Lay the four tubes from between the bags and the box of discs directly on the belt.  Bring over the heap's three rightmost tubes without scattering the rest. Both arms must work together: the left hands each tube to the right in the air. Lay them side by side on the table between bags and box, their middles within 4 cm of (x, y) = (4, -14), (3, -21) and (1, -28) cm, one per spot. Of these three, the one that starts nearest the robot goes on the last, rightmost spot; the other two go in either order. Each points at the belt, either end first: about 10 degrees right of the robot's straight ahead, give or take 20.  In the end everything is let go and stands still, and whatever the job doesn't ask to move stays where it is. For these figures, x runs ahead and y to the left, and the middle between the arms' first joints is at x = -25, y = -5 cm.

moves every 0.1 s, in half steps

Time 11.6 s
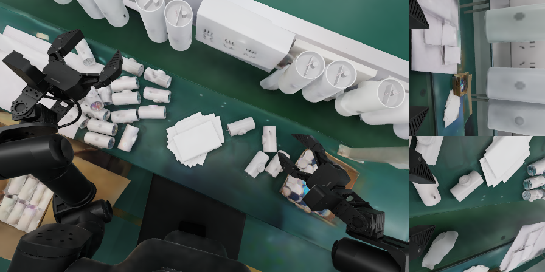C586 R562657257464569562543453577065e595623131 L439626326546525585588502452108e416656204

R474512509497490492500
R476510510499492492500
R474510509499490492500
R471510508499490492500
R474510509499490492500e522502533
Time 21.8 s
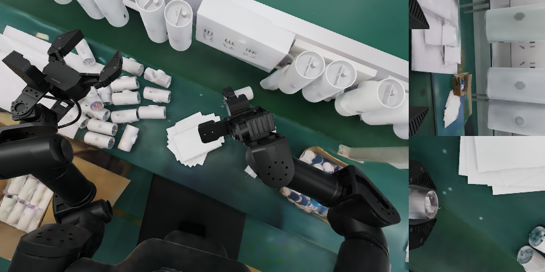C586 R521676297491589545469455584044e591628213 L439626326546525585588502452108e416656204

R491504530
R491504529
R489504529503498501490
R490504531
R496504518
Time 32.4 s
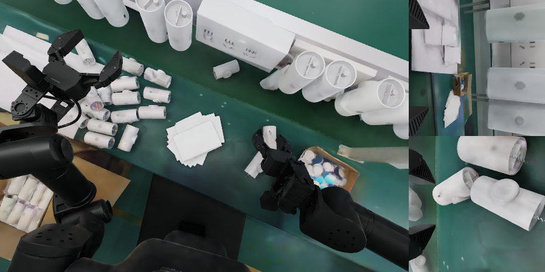C586 R555673266506580560403490524063e622599181 L439626326546525585588502452108e416656204

R505496496502490489500
R503496497502488489500
R503498497501488489500
R504496499501492491500
R506496498503492490500
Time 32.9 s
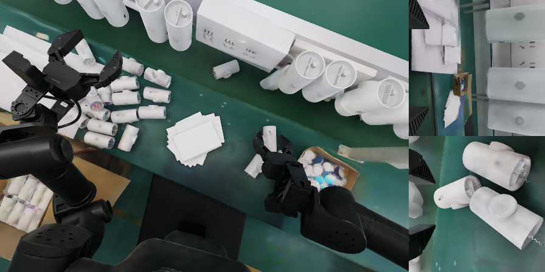C586 R556672265508578562401499515063e622599182 L439626326546525585588502452108e416656204

R503498497502492493500
R503498497502492493500
R504496499501492491500
R503496497501492489500
R502496499503490490500
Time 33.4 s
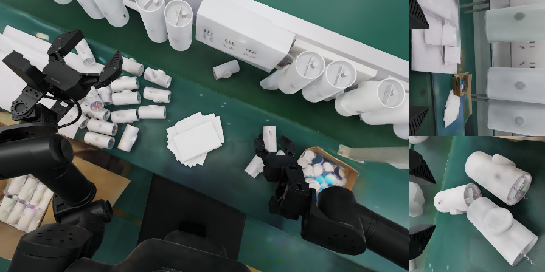C586 R557672264510577563400507507063e622598182 L439626326546525585588502452108e416656204

R499496498502490493500
R501498497500492494500
R504496499502492493500
R504496499501492491500
R502496499500496494500
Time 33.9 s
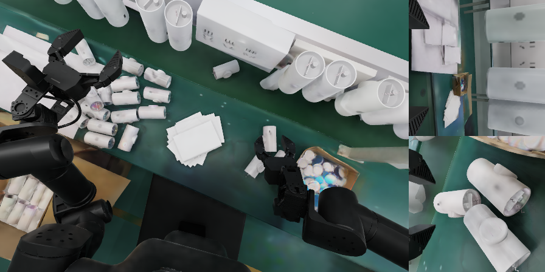C586 R557672263510576564401513501063e622598182 L439626326546525585588502452108e416656204

R499496503
hold
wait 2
R503510503
R503522503
R507528502
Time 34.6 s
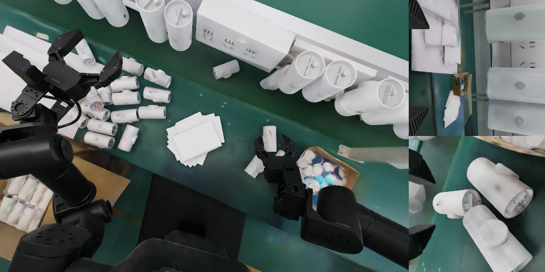C586 R558674264510576565401514500063e622599182 L439626326546525585588502452108e416656204

R504532501
R506532500
R506534498
R506534500
R504522499
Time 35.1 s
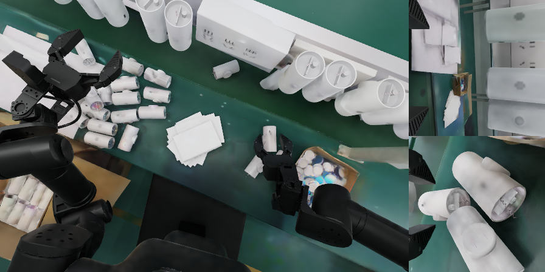C586 R559681265510576565401514500063e621601182 L439626326546525585588502452108e416656204

R503522497
R504526499
R503530497
R503522497
R501518497
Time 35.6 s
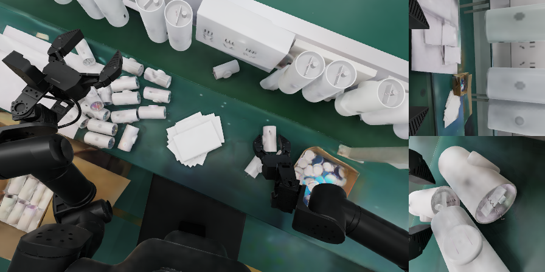C586 R560686265510576564401514500063e621602182 L439626326546525585588502452108e416656204

R501510497500500500460
R501506497500500500460
R501504497500500500460
R499504498500500500460
R499502498500500500460
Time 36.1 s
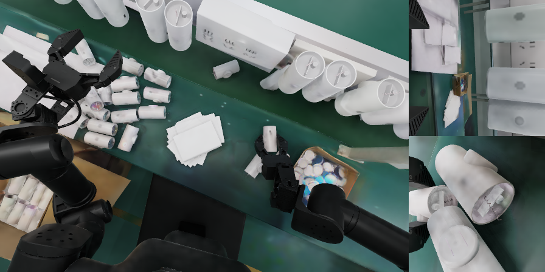C586 R560687265510575565401514500049e621603183 L439626326546525585588502452108e416656204

R501502497498500501460
R499490504
R496476512
R495446540
R493420566
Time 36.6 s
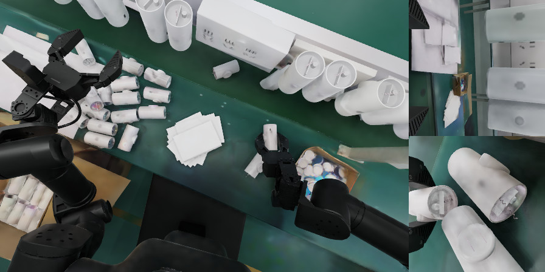C586 R559682268510578562401513499049e621602185 L439626326546525585588502452108e416656204

R495422572506500500490
R499440559506502500490e494502525
R500468532e496506512
R501488515
hold
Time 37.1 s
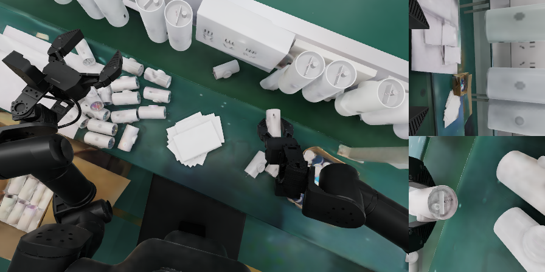C586 R558672277510576564401513500049e620601190 L439626326546525585588502452108e416656204

hold
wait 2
R506500506501506502490
R513504513502512506490
R517506518503516508490
R519508519503520508490
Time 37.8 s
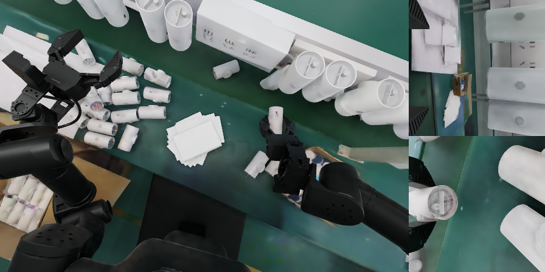C586 R561673280513575564401509510049e620602190 L439626326546525585588502452108e416656204

R520508521503520508490
R516508516502516506490
R518506515502516506490
R519506519503520508490
R520508521503522508490
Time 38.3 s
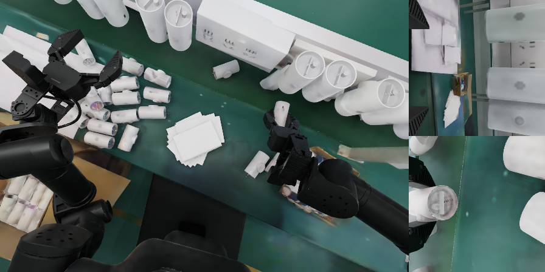C586 R566674285519575563404503526049e618605190 L439626326546525585588502452108e416656204

R516508516503518508490
R516508516503516508490
R519508519503518508490
R520506521503520508490
R517506518503518508490
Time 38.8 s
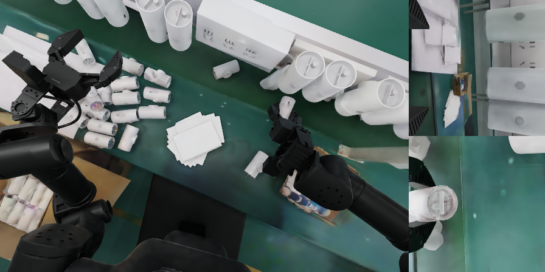C586 R570676289525575561409495542049e617608192 L439626326546525585588502452108e416656204

R517506518503518508490
R519508519503520508490
R520508521503520508490
R517508518502518506490
R514510516502514506490e488522502
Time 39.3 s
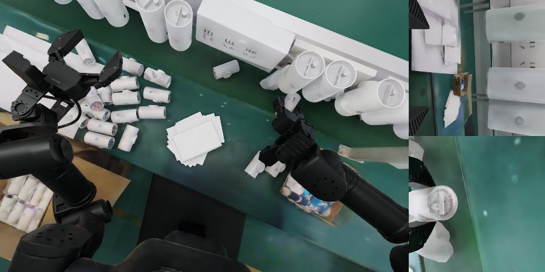C586 R575678294530575559418489556049e615611194 L439626326546525585588502452108e416656204

R510514516502510506490
R511518513501508504490
R511516513501508502490
R511512513503508501490
R508508510503506501490
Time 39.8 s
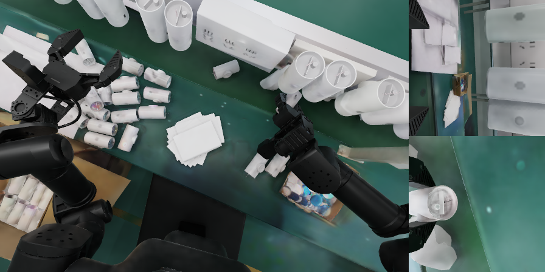C586 R577682297532575557422486562049e613615195 L439626326546525585588502452108e416656204

R504510505
R502512506
R502512506
R502512506
R502510506
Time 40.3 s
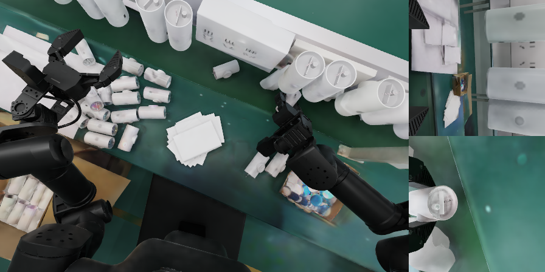C586 R578685298532575557423486562049e612616195 L439626326546525585588502452108e416656204

R501510504
R501510504
R501508502
R501508502
R501508502
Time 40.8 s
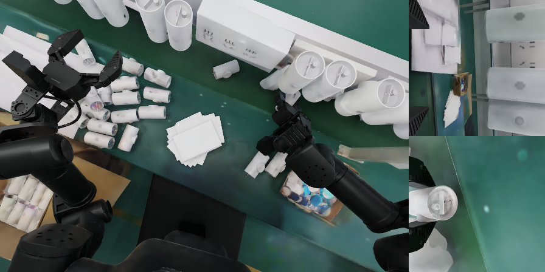C586 R578687299532575557423486562049e611617196 L439626326546525585588502452108e416656204

R501506502
R501504502
R501504502
R501504502
R501506502
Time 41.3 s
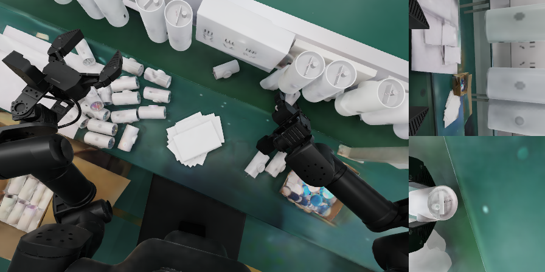C586 R578688300532575557423485562049e611617196 L439626326546525585588502452108e416656204

R501506502
R501506502
R501504502
R501504502
R501506502
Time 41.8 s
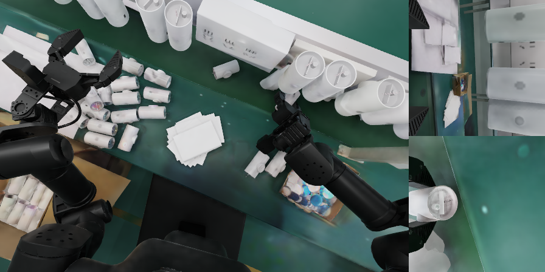C586 R579689300532575557423485562049e610617196 L439626326546525585588502452108e416656204

R501506502
hold
R500502500500500500515
R498502501500500500515
R498502501500500500514
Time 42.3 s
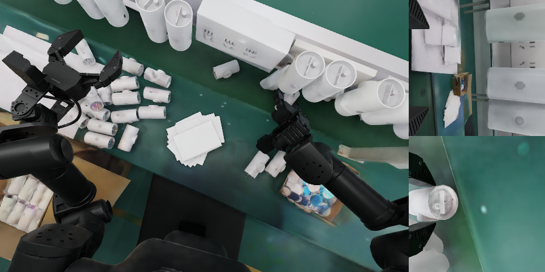C586 R579689301532575557423485562059e610618196 L439626326546525585588502452108e416656204

R499502498500500500507
hold
hold
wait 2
R498486494
R496474489
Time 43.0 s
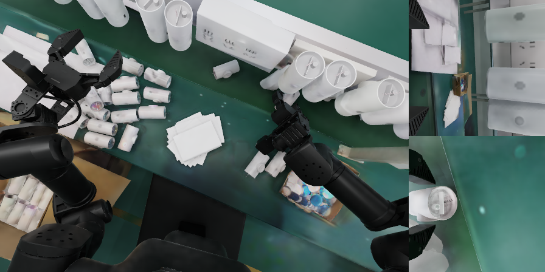C586 R578688299532576557423486562063e611617196 L439626326546525585588502452108e416656204

R490446478
R488422470
R479420458
R475432445
R476464453
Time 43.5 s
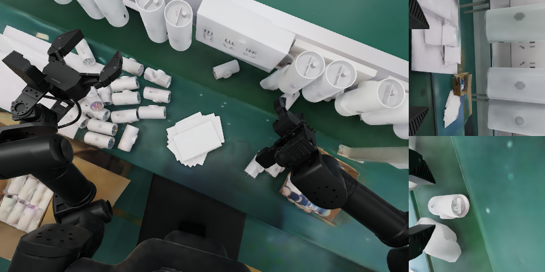C586 R574673289532575557423486562063e615612191 L439626326546525585588502452108e416656204

R482488466
R488498472
R488500470
R488500470
R488502470
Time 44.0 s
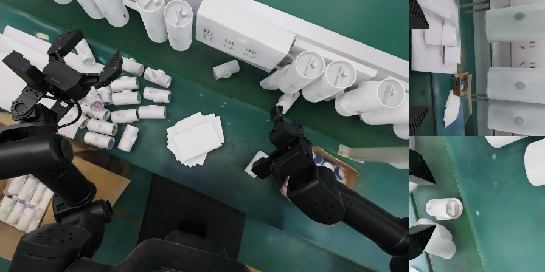C586 R571672282532575558423485562063e616612188 L439626326546525585588502452108e416656204

R488500470
R488500472
R488500472
R488502470
R488502470501498502500
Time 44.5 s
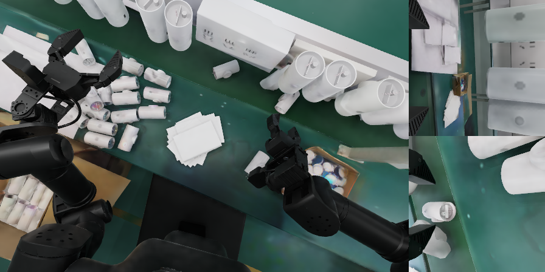C586 R568672275532575558423485562063e616612185 L439626326546525585588502452108e416656204

R488502470
R490502470
R487502468
R488502470
R486502471499500503500
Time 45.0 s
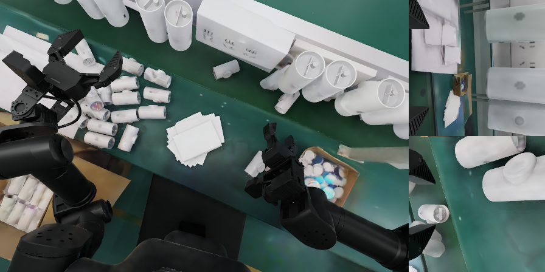C586 R565672268531575558423484562063e617613182 L439626326546525585588502452108e416656204

R491500480
R491500480501500502500
R492500475503500503500e500506477
R487504468
R487502468501500504500
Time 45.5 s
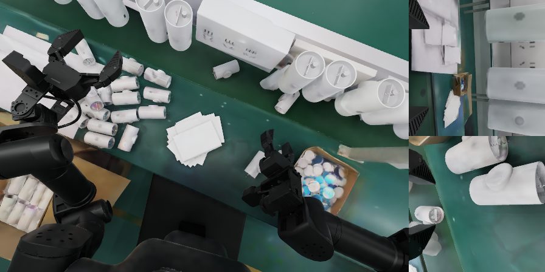C586 R562672263529575560423481561063e617613178 L439626326546525585588502452108e416656204

R488500470504500505500
R487502468
R487504468501498504500
R486502471502498506500
R492504477
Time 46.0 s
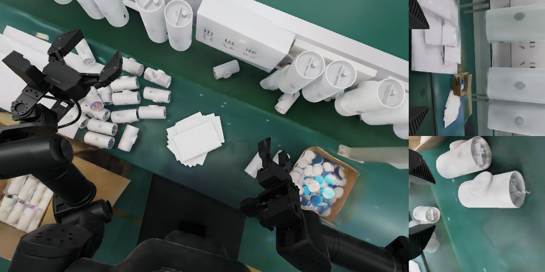C586 R559672256526574562424477560063e617613174 L439626326546525585588502452108e416656204

R490502478501500504500
R490500476
R487502468501500504500
R488502470502500506500
R487504468502498506500
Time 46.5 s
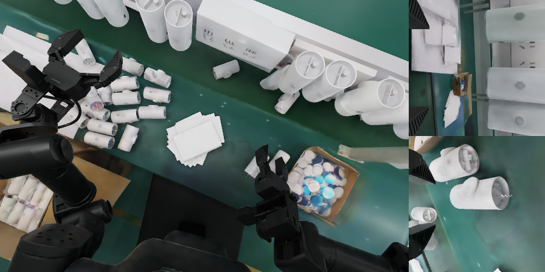C586 R557672250523573564424472559063e617613170 L439626326546525585588502452108e416656204

R487502468
R489504468501500504500
R488502470502500506500
R492504477
R490502478501500504500
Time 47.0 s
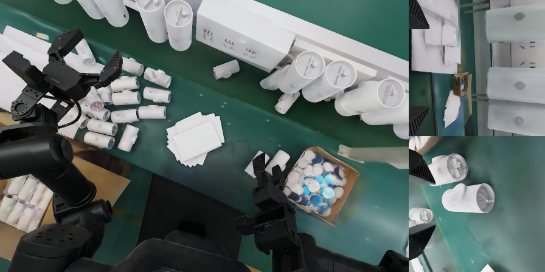C586 R554672244521572566425468558063e617612166 L439626326546525585588502452108e416656204

R490500476
R488504470501498504500
R489502474502498506500
R491504474
R492502477501500502500e495502480
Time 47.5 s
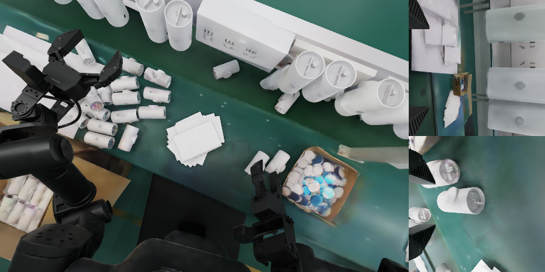C586 R552672239518571568426465557063e617612163 L439626326546525585588502452108e416656204

R491502480
R492502484501500504500
R493502486
R495502485
R495502487499500503500
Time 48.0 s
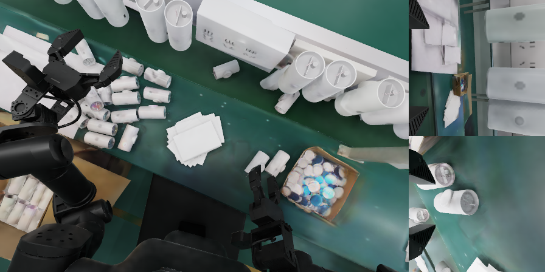C586 R550672235517570569426462556063e616612160 L439626326546525585588502452108e416656204

R494502489
R497500492
R497500492501500502500
R497500492
R499502490
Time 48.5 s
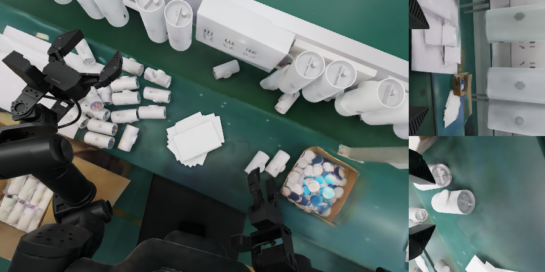C586 R549672233515570569427461556063e616612159 L439626326546525585588502452108e416656204

R497502492
R497502492501500502500
R498502494
R500502494
R500502494
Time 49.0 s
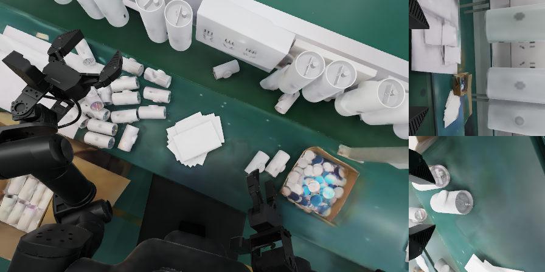C586 R548672232514570570427460556063e616612158 L439626326546525585588502452108e416656204

R500502494
R500502494
R498500494502500499500
R498502494
R498504494
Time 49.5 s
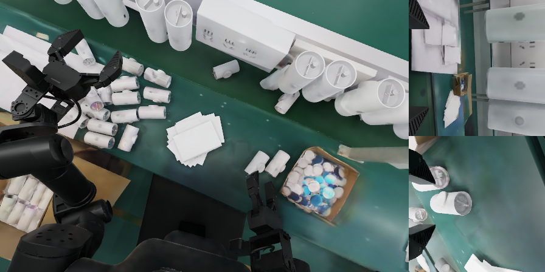C586 R548672231515569571427459555063e616612157 L439626326546525585588502452108e416656204

R498502494
R498500494501500502500
R499502496
hold
hold
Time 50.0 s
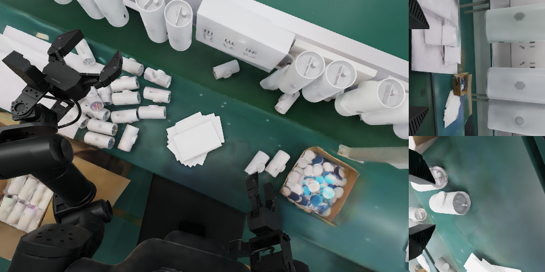C586 R547672230514569571427458555063e616613157 L439626326546525585588502452108e416656204

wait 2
R497508503496500495500
R492514509492500488500
R489516517492500490500
R488516521495500491500
R489520518494502489500
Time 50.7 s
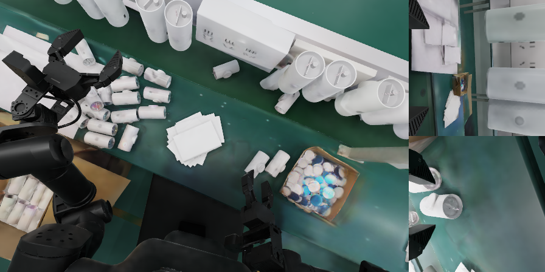C586 R546677231520573565424470558063e612619159 L439626326546525585588502452108e416656204

R491512516497502492500
R492514513
R495522510
R494526508e487514486
R496514508e490508482
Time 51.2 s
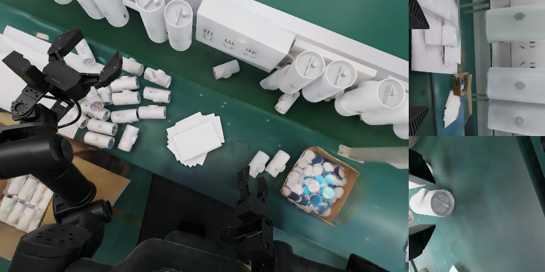C586 R544682233522573565424472558063e608625160 L439626326546525585588502452108e416656204

R496518501
R496522506
R495524504
R496516506
R497512503
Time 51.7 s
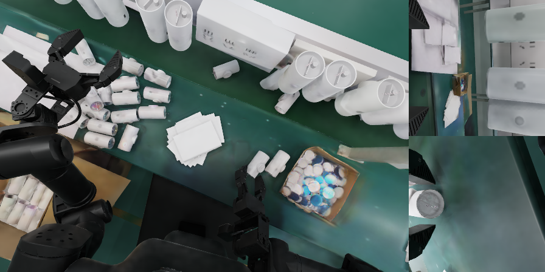C586 R543687234522573564424472558063e606627158 L439626326546525585588502452108e416656204

R499506503500500500460
R499502503500500500460e497500491
R499498503500500500460e497500491
R500498500500500500460
R500498500501500502460
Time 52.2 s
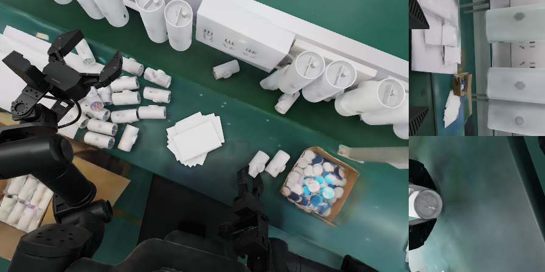C586 R543687234522573565424472558044e606628158 L439626326546525585588502452108e416656204

R498498501501500502460
R499486503
R499474503
R506446523
R510426543
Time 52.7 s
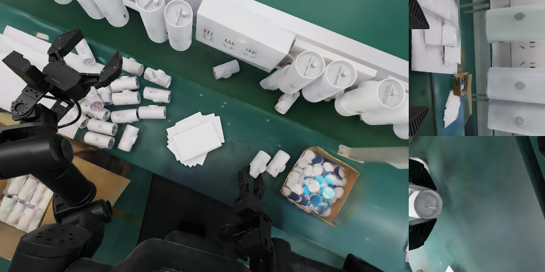C586 R543681236522574563424473559044e607627159 L439626326546525585588502452108e416656204

R511428551
R509446544e503500514
R507472525e498502501
R501490510
hold
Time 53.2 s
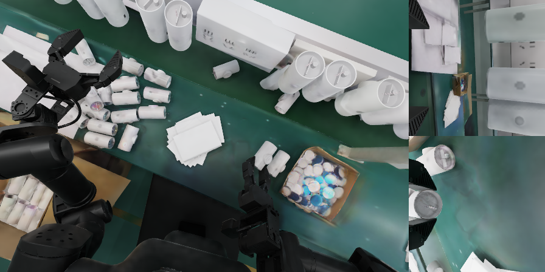C586 R545672242522573565424472558044e608626162 L439626326546525585588502452108e416656204

hold
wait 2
R499500511499498498490
R497502522499496498490
R498500532499496498490
R497498535499496496490
